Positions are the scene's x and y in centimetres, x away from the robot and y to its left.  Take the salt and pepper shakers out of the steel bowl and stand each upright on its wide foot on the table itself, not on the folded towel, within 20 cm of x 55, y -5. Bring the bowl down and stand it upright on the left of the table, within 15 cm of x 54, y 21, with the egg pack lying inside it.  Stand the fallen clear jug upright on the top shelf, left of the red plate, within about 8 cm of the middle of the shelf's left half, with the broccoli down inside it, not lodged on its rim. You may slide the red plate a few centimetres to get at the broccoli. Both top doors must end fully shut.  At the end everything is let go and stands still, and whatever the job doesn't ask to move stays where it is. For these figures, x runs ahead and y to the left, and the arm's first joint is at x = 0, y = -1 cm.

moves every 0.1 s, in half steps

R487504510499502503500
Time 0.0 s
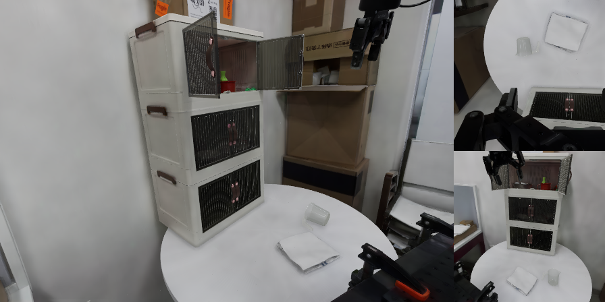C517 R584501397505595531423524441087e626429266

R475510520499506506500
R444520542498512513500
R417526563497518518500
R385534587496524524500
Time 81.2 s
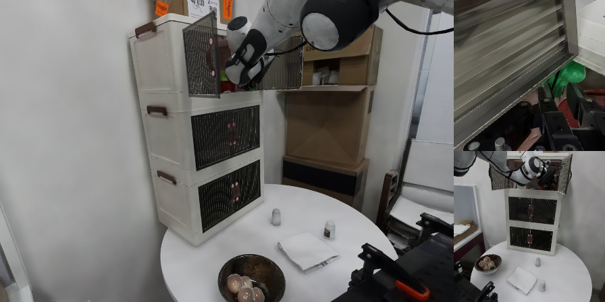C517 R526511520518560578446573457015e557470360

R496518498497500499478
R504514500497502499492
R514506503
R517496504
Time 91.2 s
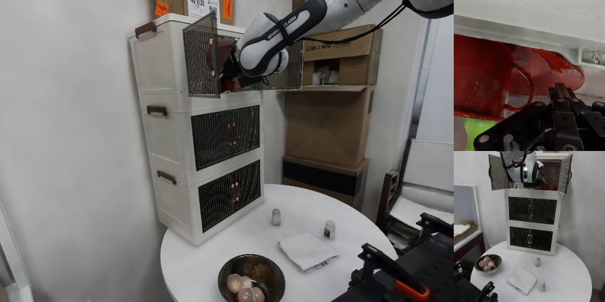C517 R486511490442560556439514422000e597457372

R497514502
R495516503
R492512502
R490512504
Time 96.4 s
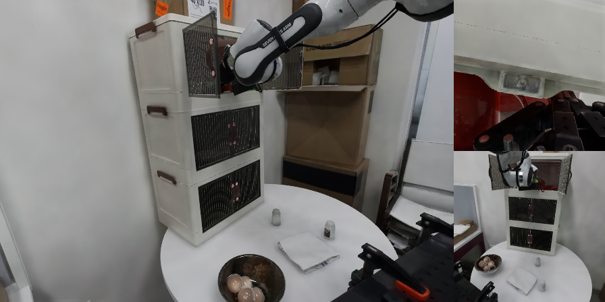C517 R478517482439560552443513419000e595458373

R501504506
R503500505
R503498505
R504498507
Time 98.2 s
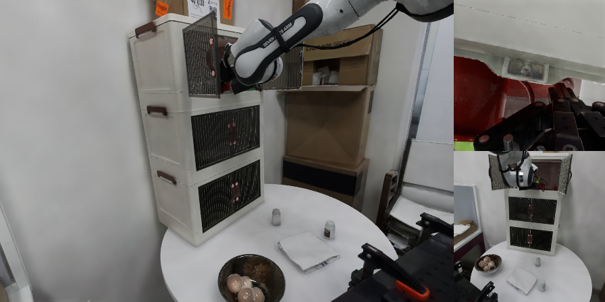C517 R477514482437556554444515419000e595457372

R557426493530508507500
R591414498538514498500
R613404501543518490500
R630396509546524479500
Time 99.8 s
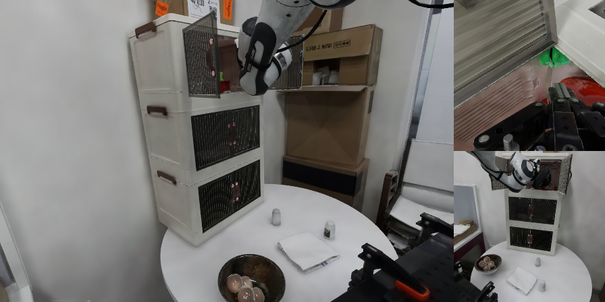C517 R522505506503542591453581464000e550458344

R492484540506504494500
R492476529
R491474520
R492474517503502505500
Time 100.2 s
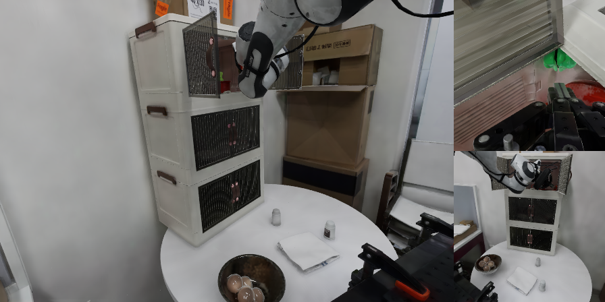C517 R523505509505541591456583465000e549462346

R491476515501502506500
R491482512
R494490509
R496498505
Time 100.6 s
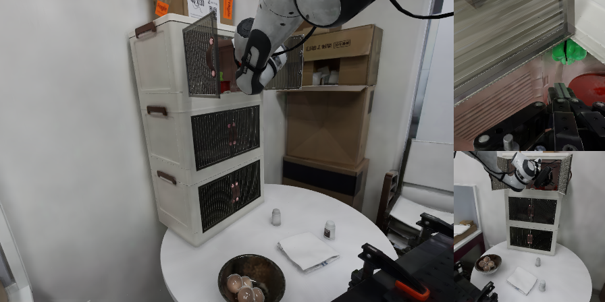C517 R522502511505540591453582467000e549463346

R498504501
R499506498
R499504498
hold
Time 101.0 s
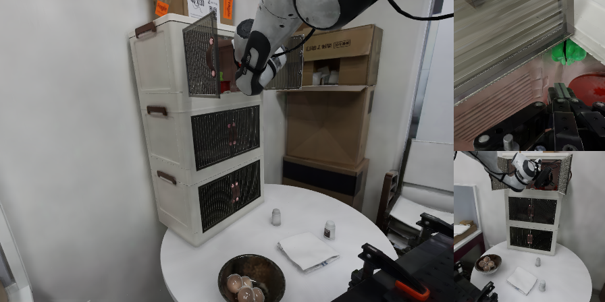C517 R522503511505540591453582467000e549463347

hold
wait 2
R502504499497504507500
R504508500493508511500
R506516501489516521500
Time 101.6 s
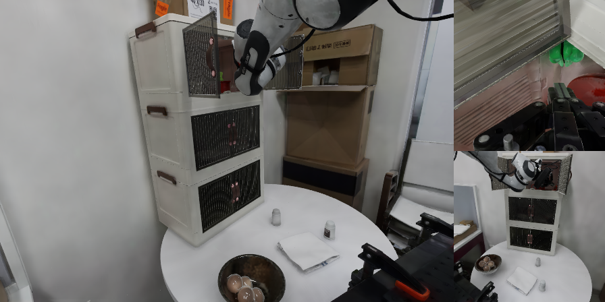C517 R522504511506542591451580466000e549463347

R507520503486522527500
R507520503485526533500
R507522503483526534500
R505522504484528536500
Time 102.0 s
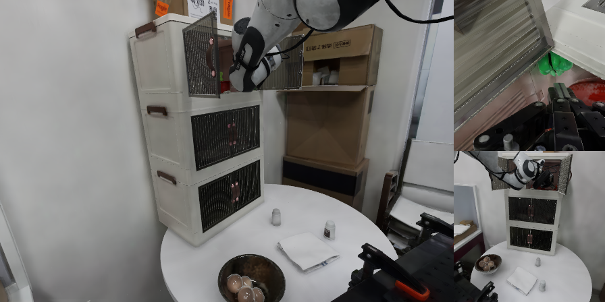C517 R523508511510550586437570466000e550464349

R506524506484528536500
R505526504483528534500
R503528505482528532500
R503530505484528531500
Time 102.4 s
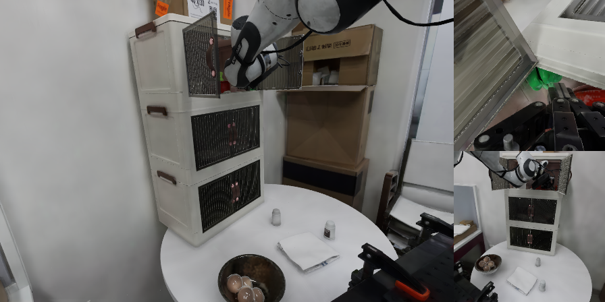C517 R524512512511560579423556469000e552465351

R501532506485526528500
R501528506489524523500
R502526508491520520500
R501518509496516512500
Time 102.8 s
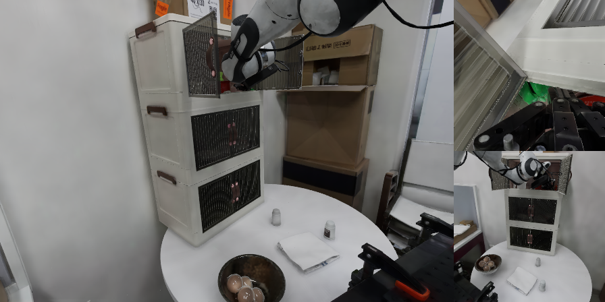C517 R524516512511567574415545472000e554465354

R501512506498512508500
R494510506500508504500
R489508505502504503500
R484508505
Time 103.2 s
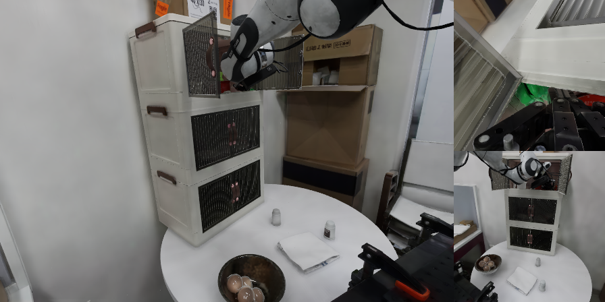C517 R522516512510568573414543473000e554466355

R483508503503502501500
R484506505
R482508504501502502500
R486510504
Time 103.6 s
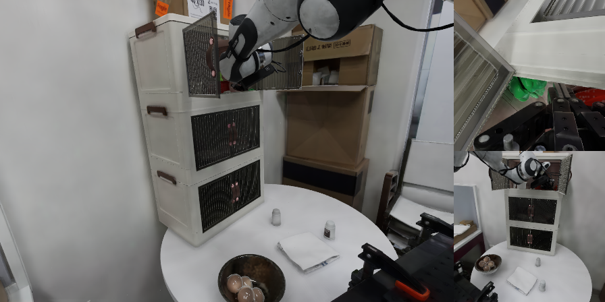C517 R520516512509567573414543472000e554467355

R490510504
R495512503
R497512502
R499506503503500493500
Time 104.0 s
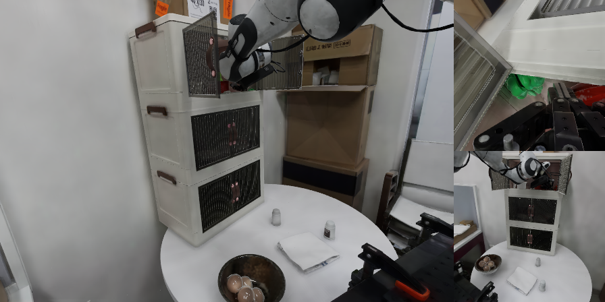C517 R519516513509567573414542472000e554467356

R502498503504496488500
R506486506509488476500
R510474508512482467500
R512466512513476457514
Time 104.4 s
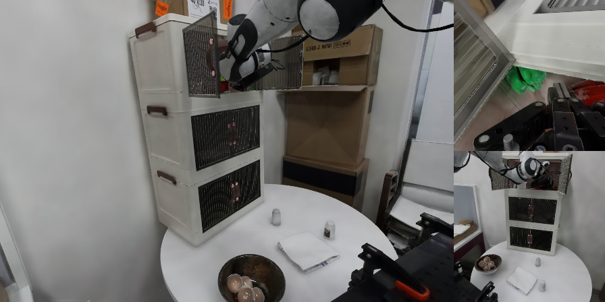C517 R519514513509566575420550467001e554467356

R515464512515474451510
R516470514514474447523
R514474515513474445514
R512478516511474446528
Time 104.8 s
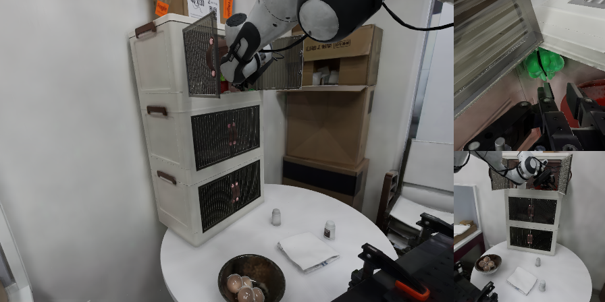C517 R520511515513560579438567459024e554467355

R510480517510474444518
R508480516511476449525
R508478516511478453520
R507482515511482460515
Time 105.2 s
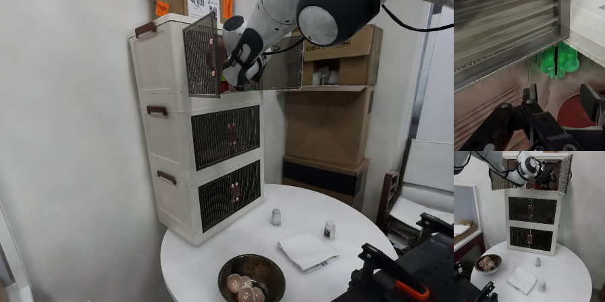C517 R521509516516555582460579454050e554468356

R506482513511486468506
R506486510510492478500
R504488507509494485500
R503488505507496489500
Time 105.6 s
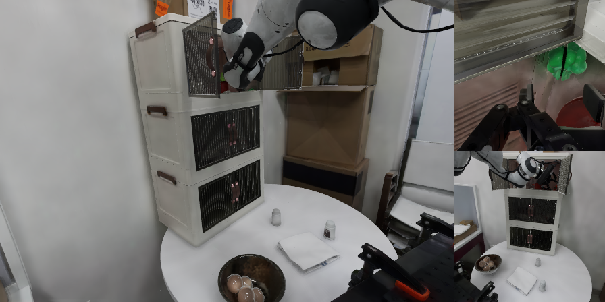C517 R521508517517553583468583454056e553469356

R503488505506498491500
R503488505507498493500
R502490503506500494500
R501496502
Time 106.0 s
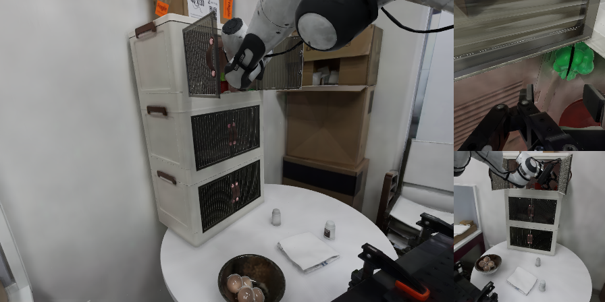C517 R522507518518551584472585455056e553470356

hold
hold
hold
hold
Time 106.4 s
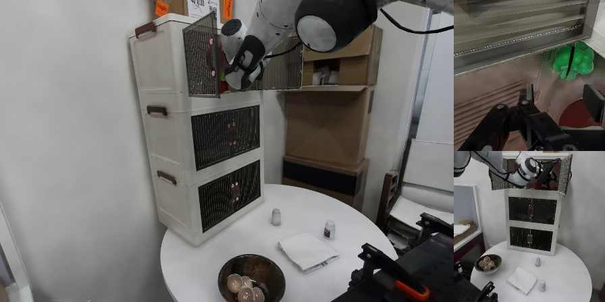C517 R521507518519550585472585456056e553470356

hold
hold
hold
hold
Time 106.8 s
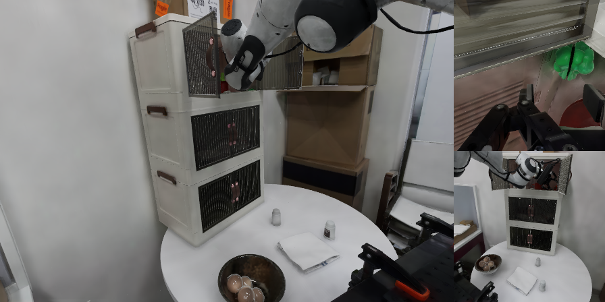C517 R522507518519550585471585456056e553470356

R503508501496502505500
R507516503494504509500
R510526505488506515500
R511534507484508519500
R509534506480508521500
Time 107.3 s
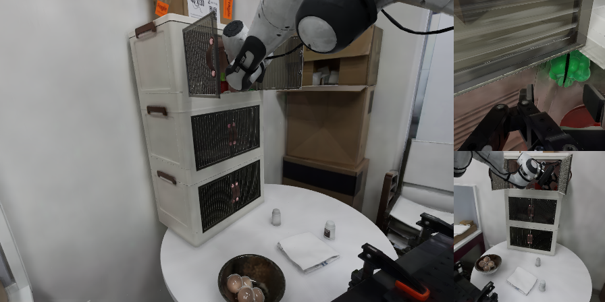C517 R523509519519552583467583455056e554470357

R506528506481508523500
R505524504482508520500
R503524501483506518500
R503522501483506518500
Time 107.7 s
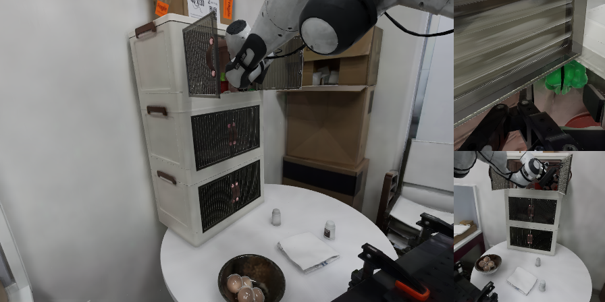C517 R525512520518558579458578453056e557471360

R503522501483506515500
R503524501483504515500
R504524500485504514500
R504522500487502510500
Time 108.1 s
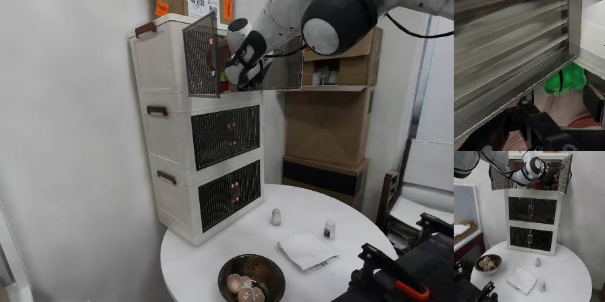C517 R525513521517562577453574451056e558472362

R503520498488502507500
R503520498490500506500
R503518498490500506500
R503518498491500505500
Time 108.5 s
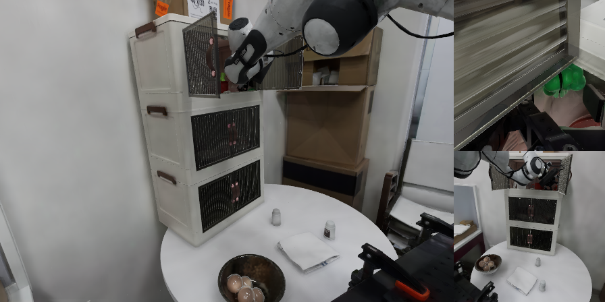C517 R526514521516563576451572451056e559472363

R502516496492500502500
R501514497493498500500
R500514496494498499500
R500512496
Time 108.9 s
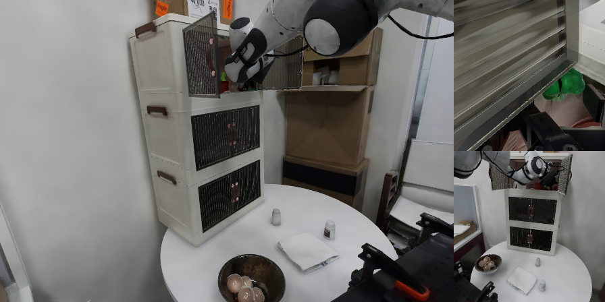C517 R526515521516565574450570449055e560472364

R496508498
R496508498
R497510499497498499494
R497510499497498499494
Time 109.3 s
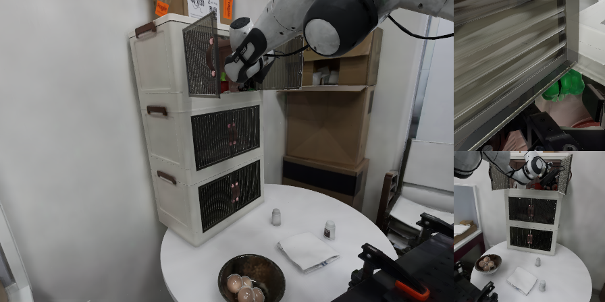C517 R526515521515566574450570448052e560473364

R497510499499498498494
R499506503
R499506503
R499506503
R499506503500500500460
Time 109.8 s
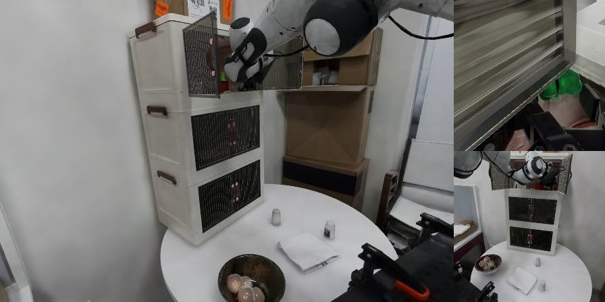C517 R526516521515566573450569448048e560473364

R499506503500500500460
R502504503502500499460
R502504503502500499460
R502504503502500499460
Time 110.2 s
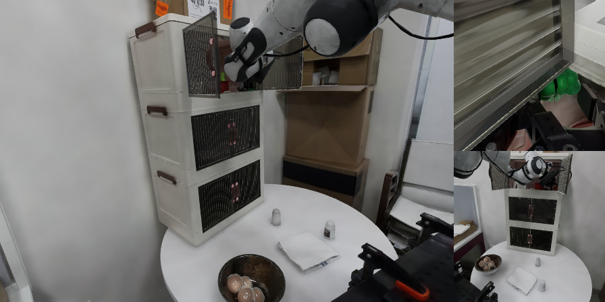C517 R526516520515566573450569448045e560473364

R502504503502500499460
R502504503
R502504503
R502504503
R502504503
R498496501506498494490
R497488499511496491490
R492478495518494487490
R489470493523494484490
R487460490530492484490
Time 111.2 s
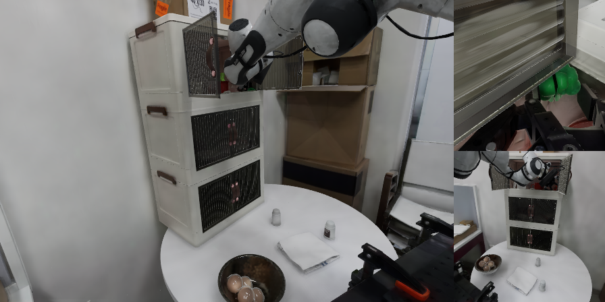C517 R525514521516562577454574450045e558472362

R485452483534492486490
R484446477539492495490
R483438473542492503490
R486436469542490507490
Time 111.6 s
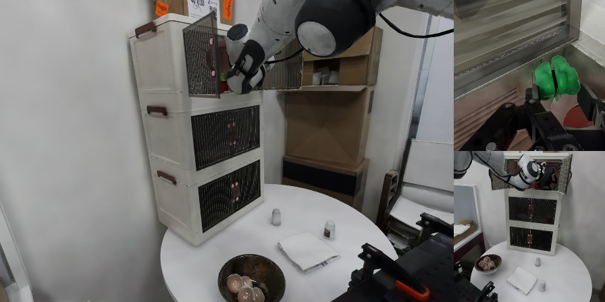C517 R521510519513548587459582460045e553472357

R489438467540490508490
R494444471533492508490
R495452473528494507490
R496460479519496505490
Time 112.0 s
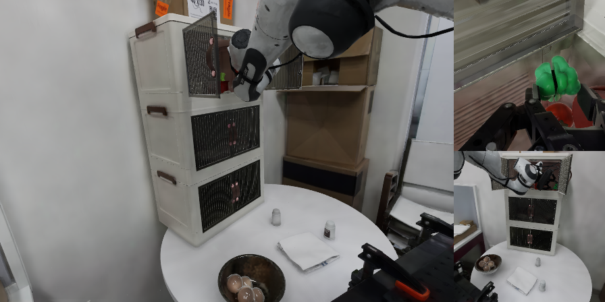C517 R520506517508536593459586470045e548472352

R497464483514498503490
R497468488511498503490
R497468488509498504490
R497470488509498504490
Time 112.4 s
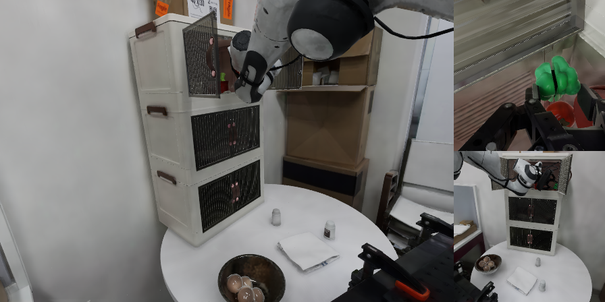C517 R520505516507534594459587472045e547472351

R495470489508498505490
R495476489507500503490
R498484492
R499492494
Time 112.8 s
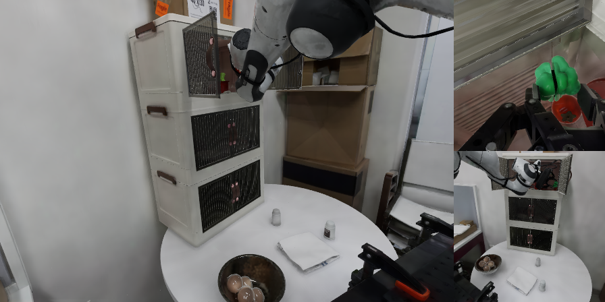C517 R519501515507531595457587475045e546472349

hold
hold
hold
hold
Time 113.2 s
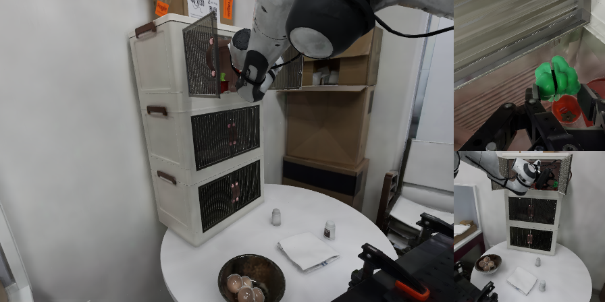C517 R520501515507531595457587475044e546472349

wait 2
R500492488498494504490
R500484474496488509490
R504474449493476516490
R506468426489468521490
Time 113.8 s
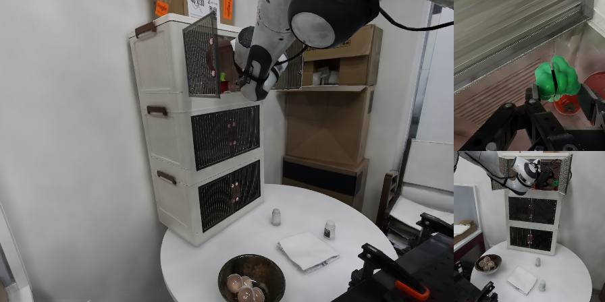C517 R519499512499530595455585473044e549466348

R495462404488460522490
R486456389488452522490
R454454380490446518490
R432454375492442514490
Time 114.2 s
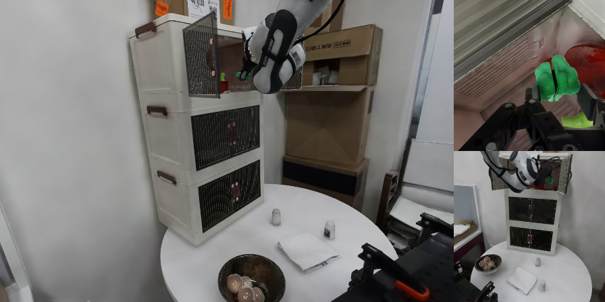C517 R515494500474532591453579459044e562448347

R417454380497440511490
R413458385501440509490
R416466401497452514490
R419474418490462522490
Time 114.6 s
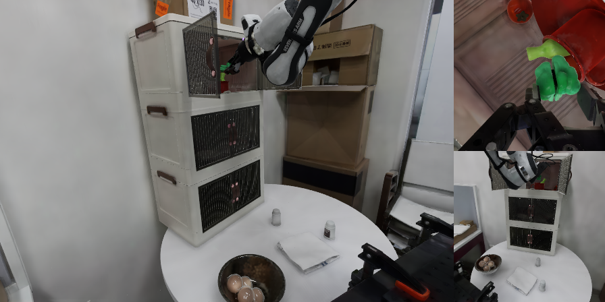C517 R502489484448531580463576447044e577439348

R423482439481478530490
R424486457473490536490
R431486476468500539490e522510524
R434486489466506540490e516512526
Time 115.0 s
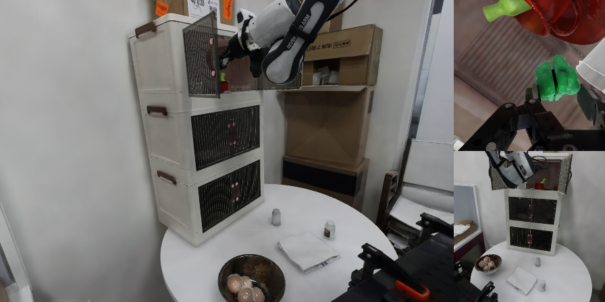C517 R487486472434529569457560433044e583438350

R442490498465510538490
R445492506462512537490
R445496510462514537490
R446500515461514536490
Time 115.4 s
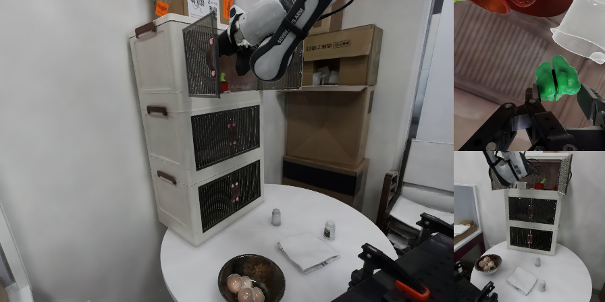C517 R477484466429529565447539425044e584438352

R452514520463512528490
R455528526466510521490
R468532532472510512490
R477534535478508506490
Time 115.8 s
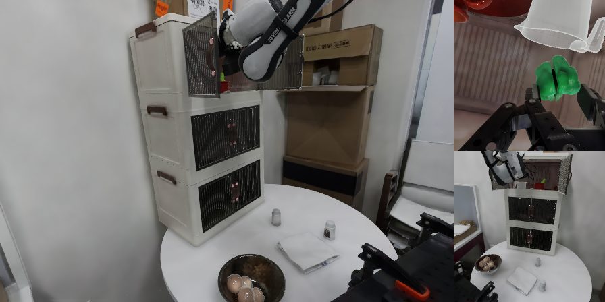C517 R469486464428532562442521421044e584441354

R490526537486506504490
R500516538490506504490
R505510539494506501490
R509510537496506500490
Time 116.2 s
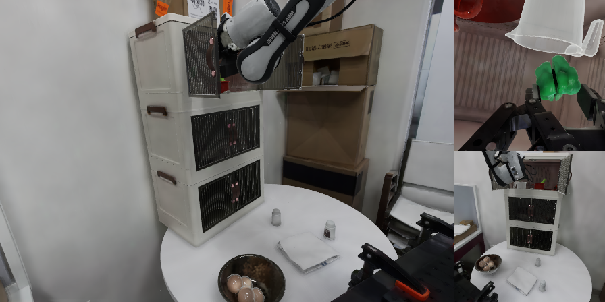C517 R468488465427533560442517420044e585442357

R507508534497506499490
R507508534497506499490
R505508527
R503506520
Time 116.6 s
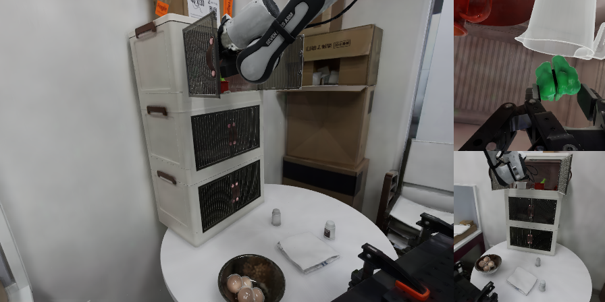C517 R469489468429534561440517422044e585444358

R501504509
R499500503
hold
R500498496
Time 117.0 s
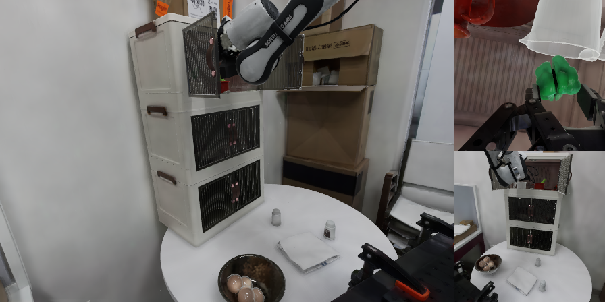C517 R468489469429534562440516422044e585445359

hold
hold
hold
hold
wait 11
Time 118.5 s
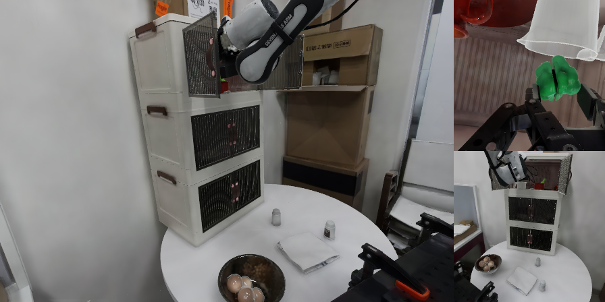C517 R468489469429534561440516422044e585444359

hold
hold
hold
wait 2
R498508504491502501490
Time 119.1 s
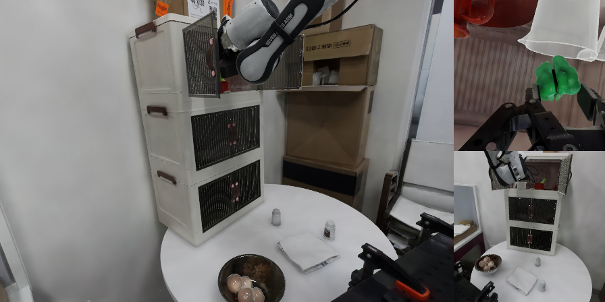C517 R469489469429535562440517422044e585444359

R496518505484506501490
R496530505474508500490
R495534508472508501490
R495528508475506501490
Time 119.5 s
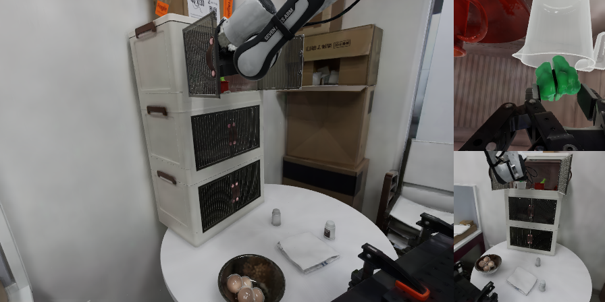C517 R468493468432542560437509423044e587444359

R497524511480504503490
R496524512486504504490
R495522515489504505490
R494516513490504504490
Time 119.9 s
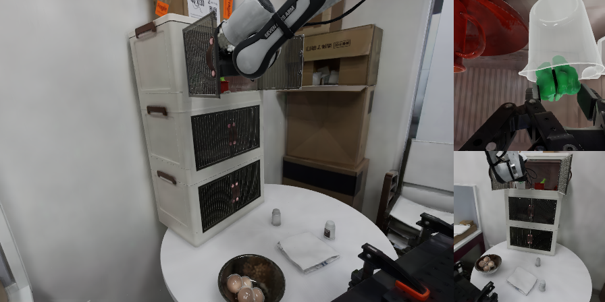C517 R469495468434546559435504424044e589445361

R494520513490502504490
R494526513489502502490
R494528513489502502490
R494528513491502501490
